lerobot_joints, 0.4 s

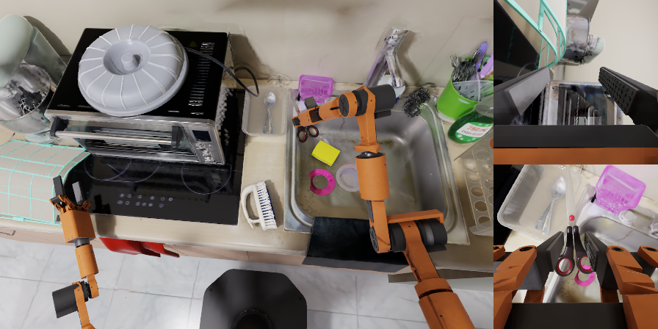R joints 157 -96 -103 -57 12 95 -7, 684 -120 268, 45 16 -88, 39 -92 4, 32. L joints -63 -110 63 -121 -145 9 52, 425 581 264, 87 48 10, -15 6 99, 71. Camera 176 -14 1037, 40 7 -91, 9 -100 -4
{"right_j1.pos": 156.9, "right_j2.pos": -95.8, "right_j3.pos": -102.7, "right_j4.pos": -57.2, "right_j5.pos": 12.5, "right_j6.pos": 94.9, "right_j7.pos": -6.6, "right_grip.pos": 44, "left_j1.pos": -63.3, "left_j2.pos": -110.5, "left_j3.pos": 62.9, "left_j4.pos": -121.5, "left_j5.pos": -144.6, "left_j6.pos": 8.7, "left_j7.pos": 51.7, "left_grip.pos": 98}

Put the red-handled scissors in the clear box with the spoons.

{"right_j1.pos": 163.9, "right_j2.pos": -106.5, "right_j3.pos": -104.3, "right_j4.pos": -36.8, "right_j5.pos": 4.3, "right_j6.pos": 77.2, "right_j7.pos": 10.7, "right_grip.pos": 15, "left_j1.pos": -63.3, "left_j2.pos": -110.5, "left_j3.pos": 62.9, "left_j4.pos": -121.5, "left_j5.pos": -144.6, "left_j6.pos": 8.7, "left_j7.pos": 51.7, "left_grip.pos": 100}
